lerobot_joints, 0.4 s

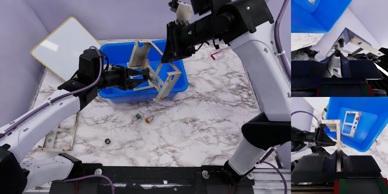R joints 31 108 133 -75 -17 16, 331 -34 318, 36 57 -74, 45 -80 -40, 11. L joints -23 78 52 -1 36 -111, 310 42 240, 44 -81 -38, 67 3 74, 20. Camera -24 32 715, 47 0 -89, 1 -100 1
{"right_j1.pos": 31.2, "right_j2.pos": 108.2, "right_j3.pos": 132.8, "right_j4.pos": -74.7, "right_j5.pos": -17.2, "right_j6.pos": 15.7, "right_grip.pos": 12, "left_j1.pos": -23.2, "left_j2.pos": 77.7, "left_j3.pos": 51.8, "left_j4.pos": -0.7, "left_j5.pos": 35.6, "left_j6.pos": -111.0, "left_grip.pos": 23}

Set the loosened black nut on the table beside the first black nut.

{"right_j1.pos": 31.2, "right_j2.pos": 108.7, "right_j3.pos": 133.4, "right_j4.pos": -75.5, "right_j5.pos": -16.6, "right_j6.pos": 15.4, "right_grip.pos": 0, "left_j1.pos": -22.7, "left_j2.pos": 78.0, "left_j3.pos": 50.8, "left_j4.pos": -0.7, "left_j5.pos": 35.9, "left_j6.pos": -110.6, "left_grip.pos": 0}
